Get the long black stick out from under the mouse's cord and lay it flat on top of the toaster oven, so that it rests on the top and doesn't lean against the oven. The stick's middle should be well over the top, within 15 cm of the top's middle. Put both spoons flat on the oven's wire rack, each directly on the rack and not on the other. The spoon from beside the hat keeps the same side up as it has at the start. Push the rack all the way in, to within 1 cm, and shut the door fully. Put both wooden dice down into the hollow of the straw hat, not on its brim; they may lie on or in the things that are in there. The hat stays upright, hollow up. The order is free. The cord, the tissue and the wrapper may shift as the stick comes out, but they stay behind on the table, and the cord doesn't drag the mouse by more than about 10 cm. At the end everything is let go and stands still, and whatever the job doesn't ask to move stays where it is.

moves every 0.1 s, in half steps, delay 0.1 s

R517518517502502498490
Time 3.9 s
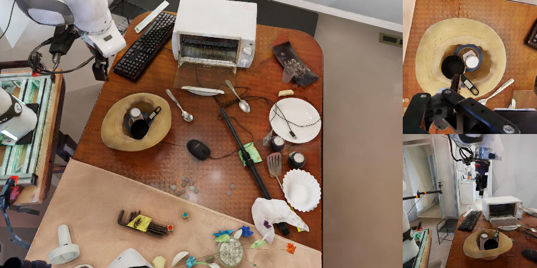C565 R425675388487599510506491599088e319574374

R535534536505502495490
R551550554507504493493
R542544549505504495500
R546548552505504495491
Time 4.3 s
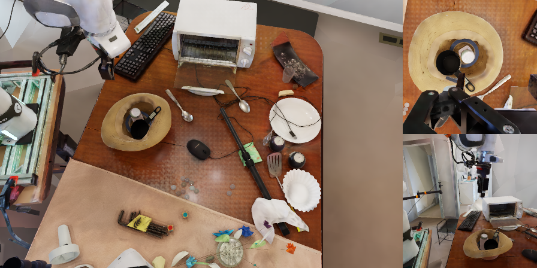C565 R429679392490599511506490599078e322574374

R551548556507506493491
R561550564509508492493
R548536552507506495500
R553538553507506495490
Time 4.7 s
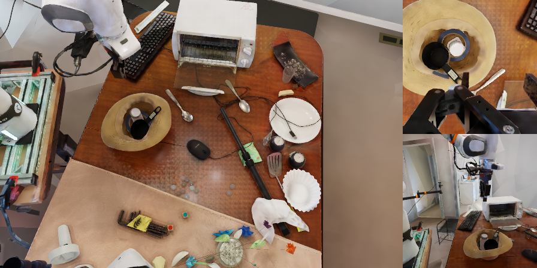C565 R435686399493599514507487599069e330574375

R559540556507506493490
R565546563509508492491
R553536553507506495500
R555540555507506495490
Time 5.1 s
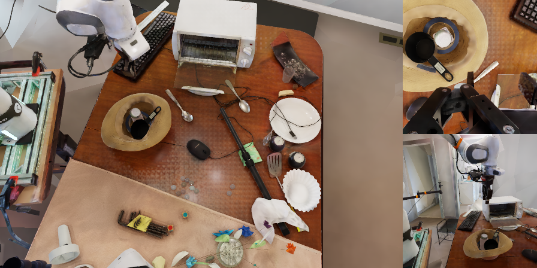C565 R441693405496599517508484598059e337575377

R560542558509506492490
R567546565509508492493
R553536553507506495500
R555540555507506495491
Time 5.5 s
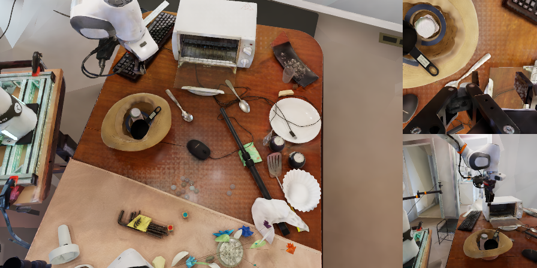C565 R448699412500598520508481598048e345577379

R562542558509508494491
R567548565509508492494
R555538553507506495500
R557542556507506495490
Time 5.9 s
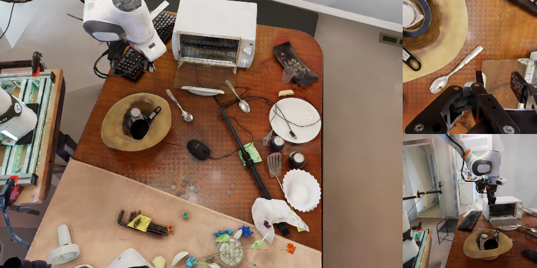C565 R454706419503597522509478597039e353581381

R562542560509506492490
R567546567511508492493
R555538555509506492500
R557542556509506492490
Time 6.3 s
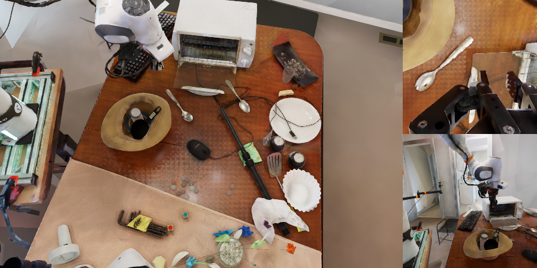C565 R461712426506597525510474596029e361585384

R562544558509506492490
R567548565509506492494
R555536553507506495500
R559540556509506492491
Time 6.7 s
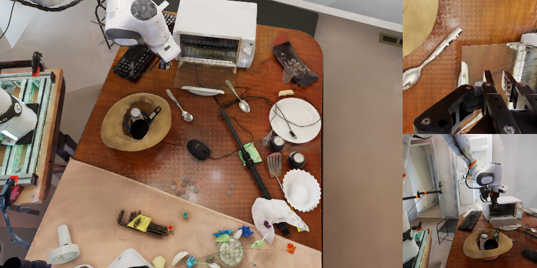C565 R467719432510596528511471595020e369590386

R564542559509506492490
R567546563511506492492
R557538554509506492500
R552536551509506494490
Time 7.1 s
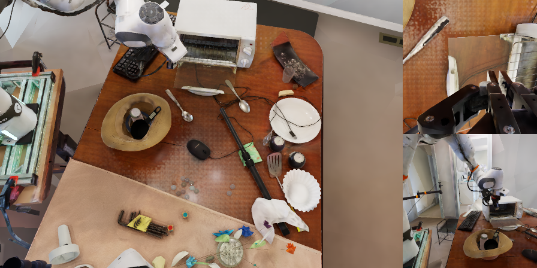C565 R474725439513594530511468594010e376596389

R547530544507506495490
R544524541507506495494
R542520537507506495500
R537516534507504495500
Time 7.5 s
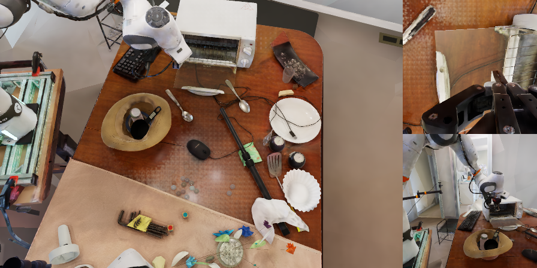C565 R479730444515594532512466593000e381602391

R532512531505504495500
R528508527505504495500
R527508525505504495500
R525506524506504497500
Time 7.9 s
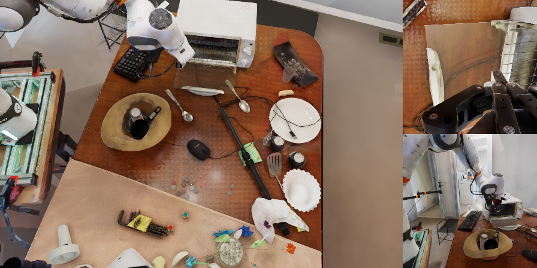C565 R482733447517593533512465593000e383605392

R525508524506504497500
R520504519504504497500
R517500517
R515498514
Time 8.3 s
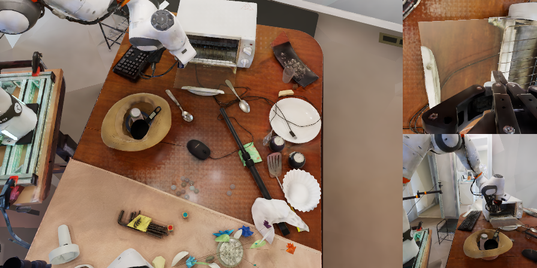C565 R483734448517593534512464593000e385607392

R512496512
R512496510
R510496508
R510496508
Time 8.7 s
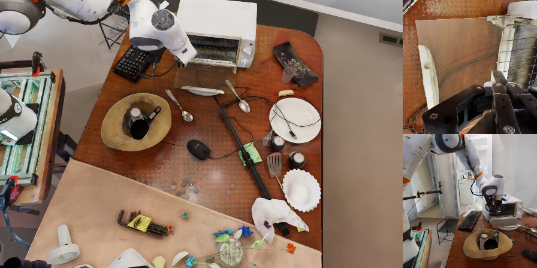C565 R484734449518592534512464592000e385607393

R505498505
R504500501
hold
hold
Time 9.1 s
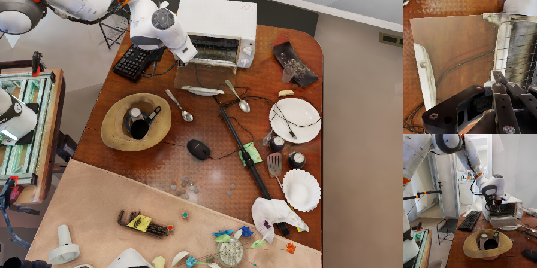C565 R485734450519592535513463592000e385608393

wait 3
R512516520504498501500
R526532542509498504500
R538548562513496506500
R531542555511496506500
R533548559514494508500
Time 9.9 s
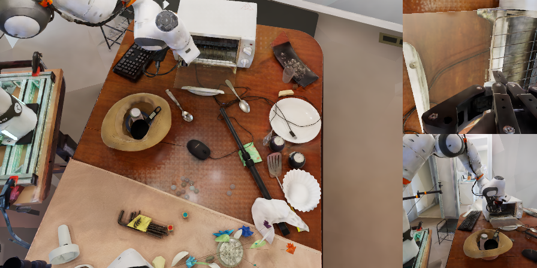C565 R488737454519591537513460591000e388613394

R536548562514492508500
R539546568516492509500
R531544555513492506500
R522544541509494504500
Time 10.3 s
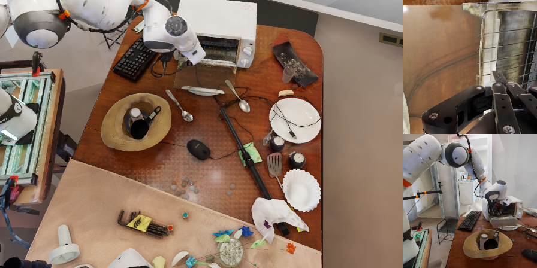C565 R493744462516589542514456589000e393623396

R513538526507494503500
R505530517505494503500
R499518496504494501500
R495510474502492502500
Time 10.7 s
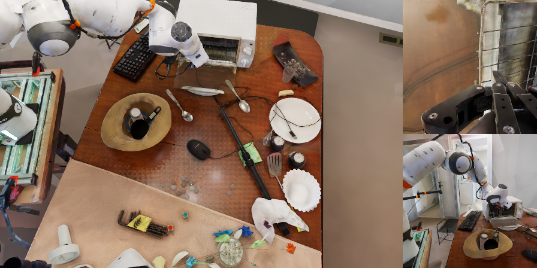C565 R495750465515589544515454588000e396630397

R490510455502492502500
R487510443502492502500
R481512441501492504500
R475512452501492504500
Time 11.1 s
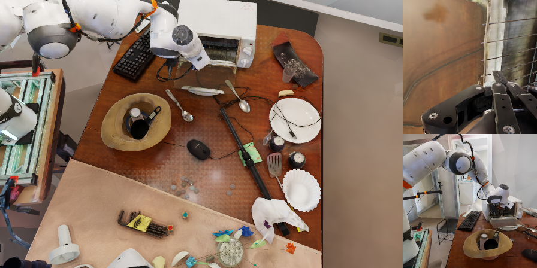C565 R497750462516588545514453587000e396630395

R470512457499492504500
R466512462499492504500
R463510464499492504500
R463508466499492504500
